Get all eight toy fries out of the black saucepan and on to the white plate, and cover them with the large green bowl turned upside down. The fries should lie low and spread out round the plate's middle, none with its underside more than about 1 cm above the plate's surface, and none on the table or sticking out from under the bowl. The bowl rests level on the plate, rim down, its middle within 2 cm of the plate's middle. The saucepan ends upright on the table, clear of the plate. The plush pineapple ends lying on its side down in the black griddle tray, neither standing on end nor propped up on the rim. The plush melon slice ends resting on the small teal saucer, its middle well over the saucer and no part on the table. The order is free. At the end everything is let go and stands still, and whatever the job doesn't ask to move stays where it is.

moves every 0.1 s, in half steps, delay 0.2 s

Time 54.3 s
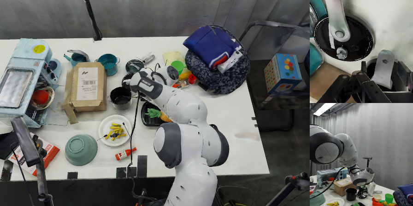C563 R475770405450584521528538412053e525651293

R465466441487516482500
R463506437488516480500
R465498444488516480500
R466484443487518482500
R466490440487518482500
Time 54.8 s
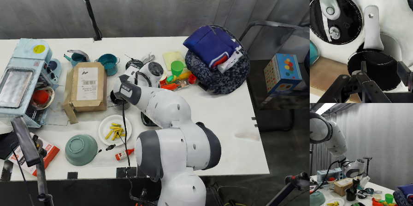C563 R464758391466593517519524405053e512637285

R463496440488516480500
R465496441488516480500
R468490441488518480500
R468490441487518482500
R471492447488514483500
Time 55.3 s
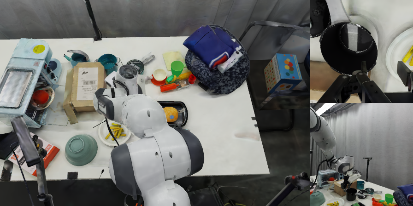C563 R454756376483598510506511401053e500630278

R475494457491512486500
R484496465493510487500
R494498480497506492500
R494496483497506494500
R495496482497506494500
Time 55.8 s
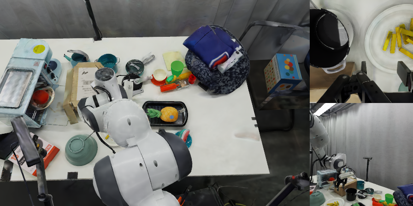C563 R447755367494600504498504400053e494627273

R491498478496504493500
R491496483497504494500
R498498487497504494500
R500498489497504494500
R494498486497504494500
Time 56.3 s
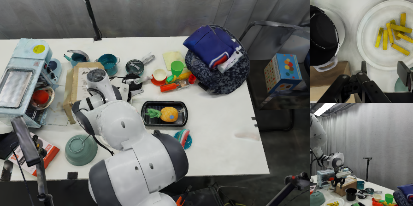C563 R445754364498600501494501400053e492627272

R494496486497504494500
R500496492
R504498498
R506500500
R504500498
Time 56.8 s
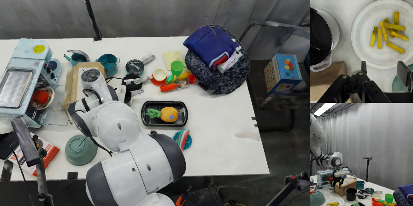C563 R444754362500600500492500400053e492627272

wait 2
R514522491500502500500
R527544484500506500500
R524542487501520501500
R513522495501534501500
R503506497500538500500
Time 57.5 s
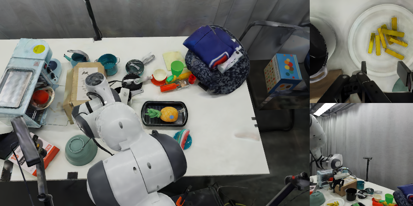C563 R448760359500600500485500401053e492627272

R506508494500538500500
R508514494500538500493
R507514496500538500493
R507514496500538500490
R504514496501538499495
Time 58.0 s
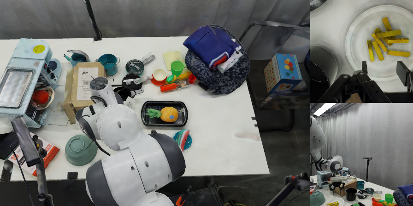C563 R450763358500600499450500413046e491627272

R507514496503538500491
R507514496501536501495
R507514496500538500491
R508512497500538500495
R503512497500538500490
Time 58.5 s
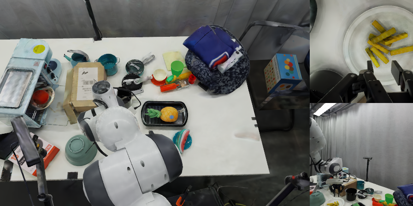C563 R452766357500600500423500436036e489628272

R507514496501538501495
R508514497500538500492
R507514496500538500500
R504514496500538500500
R506514497500538500500
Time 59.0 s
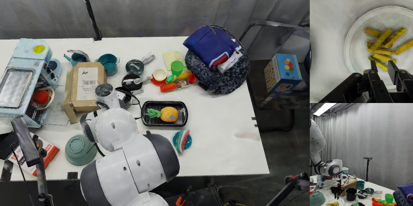C563 R454769356500600500404500471022e488628273

R507514496500538500500
R507514496501538501500
R507514496503536500500
R507514496501536499500
R506514497500538500500
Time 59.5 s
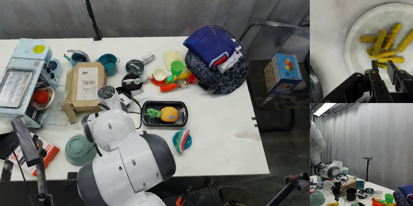C563 R456773355500600500400500506022e485629273

R506512497500538500500
R504520498500522500500
R501522499
R500520503
R500514503
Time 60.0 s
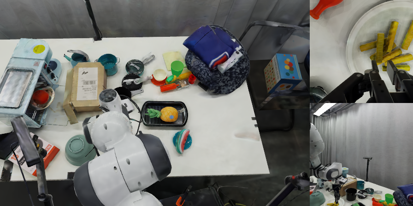C563 R457777354501600500404501527022e483631274

R499512501
R499516501
R500518503
R499514504
R499506501501500501478
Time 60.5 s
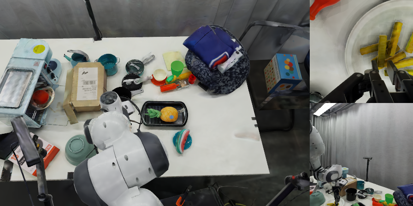C563 R457781354501600500404501527022e483633275

R499502501501500501478
R500502500500500500481
R500500500500500500491
R500500500500500500492
R500500500500500500492
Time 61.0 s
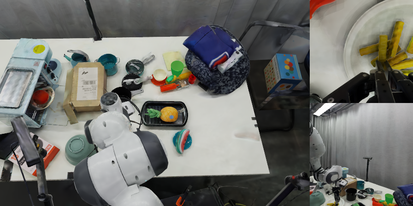C563 R457781354501600500404500527008e483632275

R487466505500496500492
R475434509500492500492
R454444514497486500492
R444482515499480499492
R435516524500478500492
R436510527500480500492
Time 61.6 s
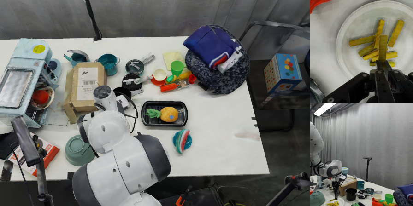C563 R446773357500600500401500514008e482632274

R457512519500486500492
R476530510499492499492
R493546504
R496540507
R500516503
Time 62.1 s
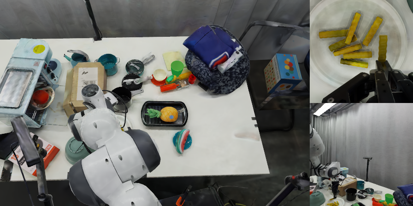C563 R438779360500600500400500505008e478637278

R499504501
R499498501500500500514
R500500500500500500511
R501500499500500500510
hold
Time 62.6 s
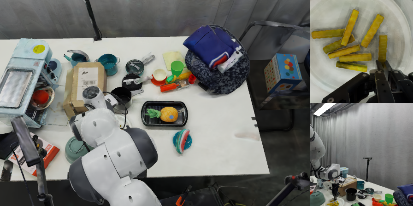C563 R438781361500600500400500505018e477640280

hold
hold
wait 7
R500474500
R500448500
R488426489500494500500
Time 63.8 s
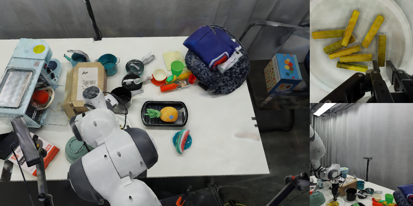C563 R438778361500600500400500505019e478637277

R480426478499488499500
R477448478499480499513
R486464486500476500513
R493476493500478500527
R493476490500480500518
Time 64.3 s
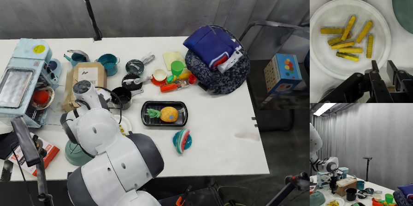C563 R433763357500600500401500489031e481630271

R488472489499480499534
R491472489500480500526
R493474493500480500535
R491474492500480500526
R488470489497476500523
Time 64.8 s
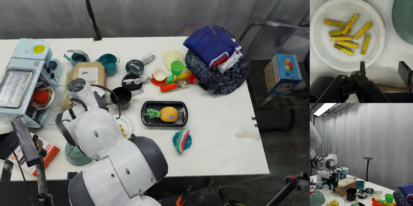C563 R431757355500600501404500472065e483627269

R486462486497472500514
R486456486499468499506
R484454485500466500500
R490476490500482500500
R500496497
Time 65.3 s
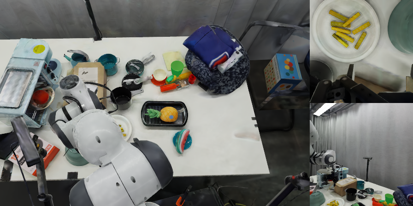C563 R427747352500600501415501447089e485624265

R501508501
R497502503
hold
hold
hold
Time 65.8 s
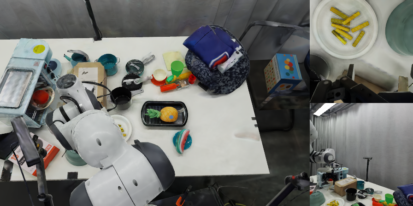C563 R427746352500600501416501446089e485624264

hold
R493504490493514502500
R485508481486530500500
R478510476483536500500
R478508479486534500500
R481508479484534502500
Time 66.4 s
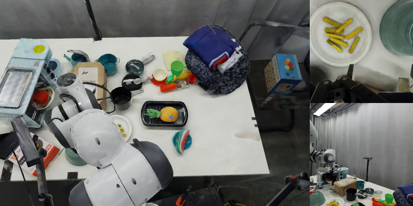C563 R424748348500600492407497462089e484625265

R483506478484536502500
R478508479484536502500
R480508478486534500500
R480508478486534500500
R480506478484536502500
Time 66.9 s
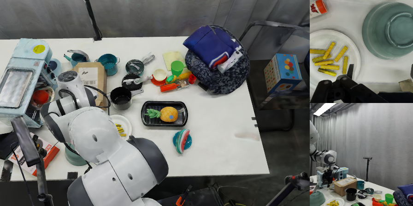C563 R419750342493598479400493499089e482627268

R480508478484536502500
R480508478484534502500
R480508478486534500500
R480506478484536502500
R483506481486532500500
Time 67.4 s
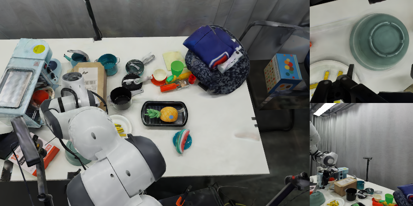C563 R414752337485594470404494529089e481629269

R485506483489526500500
R488506486492522500500
R493502490496512502500
R496502493496510502500
R493502490493516502500
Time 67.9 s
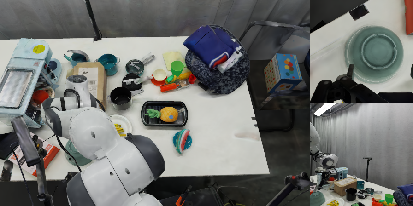C563 R411754333478591465413498550089e481629270

R491504486493518502500
R491504489493518502500
R493500493496512502500
R497498497
hold
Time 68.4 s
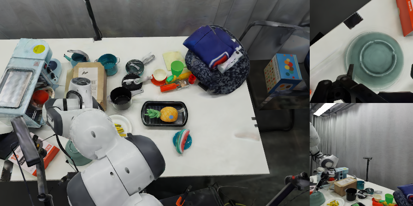C563 R409754331472589463421501561089e481629270

hold
hold
hold
hold
hold
hold
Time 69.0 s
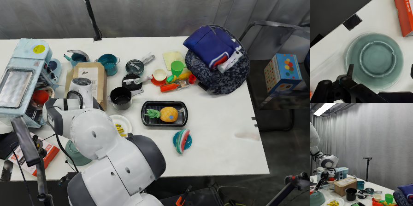C563 R409754330472589464421500561089e481629270

R496518493
R491534486
R491532489
R493526493
R494518494
R493526493
R493522496
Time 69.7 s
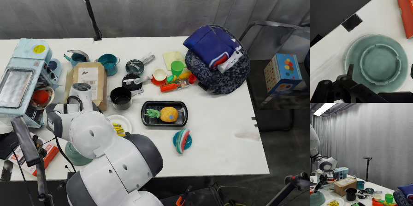C563 R407761327472589463421500561089e480631271

R494516497
R496510499
R496516496
R496518496
R496516496
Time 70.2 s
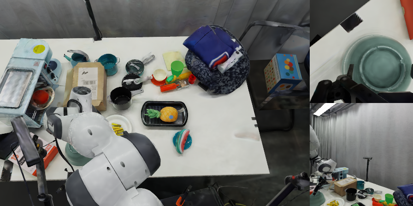C563 R406765326472589463421500561089e478632273

R497508500500500500460
R497504500500498500460
R499502501500498500460
R499502501500500500460
R500504500501500499460
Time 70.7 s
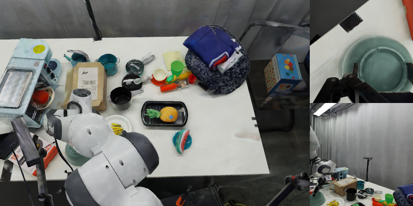C563 R406767326472589464421500561073e478633273

R500504500501500499460
R500504500500500500460
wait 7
R506456508
R513410515
R533386526
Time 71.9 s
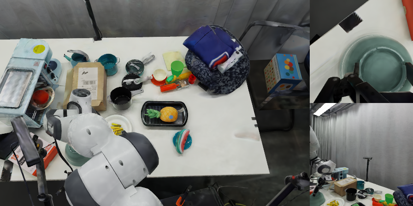C563 R406763327472589464421500561073e480631271

R549404530
R557460533
R554482533
R556490531
R559488531
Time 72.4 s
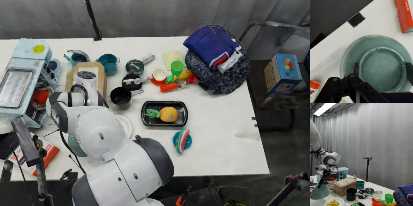C563 R419747335472589464421500561073e487626268

R560492533
R560496533
R557502533
R557504533
R532502519
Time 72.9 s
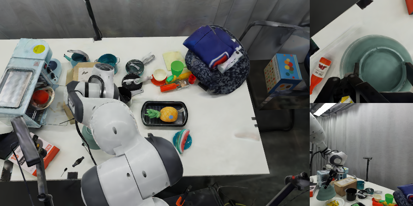C563 R433746343472589464421500561073e490626270

R526504516
R526508516
R537514522
R523506514
R510504507
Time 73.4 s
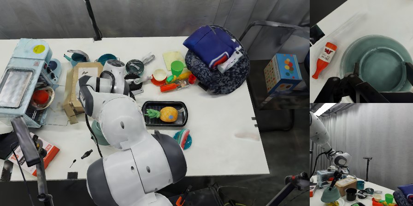C563 R443749349472589464421500561073e492628273

R509506505
R516512510
R514510511
R509504508
R509504505
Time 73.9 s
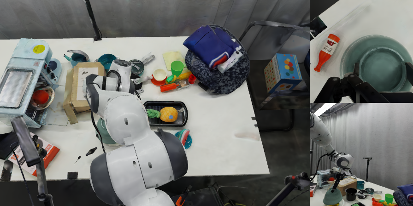C563 R446752350472589464421500561073e493629276

R510506507
R510506507
R506502506
R503498503
hold
